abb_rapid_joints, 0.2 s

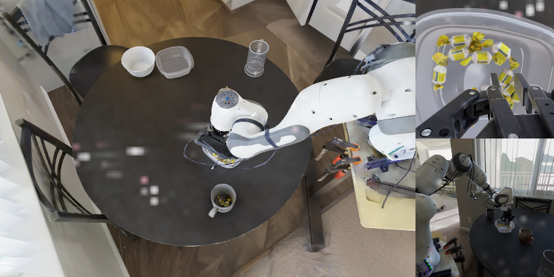R joints 35 52 -33 -95 37 139 100, 678 64 45, 5 -3 -100, 91 -41 6, 24. Camera 680 552 1053, 4 -46 -89, -100 -7 -1
MoveAbsJ [34.8,52.2,-32.6,-95.1,37.3,139.5,99.7], vmax, fine, tool0;
g_MoveTo 24.0;

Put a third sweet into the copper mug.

MoveAbsJ [33.8,54.2,-31.8,-93.5,38.1,140.1,99.9], vmax, fine, tool0;
g_MoveTo 24.1;
